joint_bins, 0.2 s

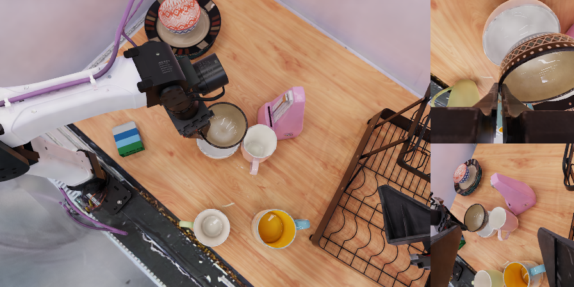R joints 1 68 78 -31 -38 24, 323 -188 358, 73 62 -30, 38 -72 -58, 86. L joints -25 88 76 -70 -1 -95, 254 150 148, 12 -4 -99, 93 -34 13, 3. Camera 132 2 763, 19 17 -97, 65 -76 0

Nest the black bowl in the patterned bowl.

128 128 128 128 128 128 255 128 128 128 128 128 128 0
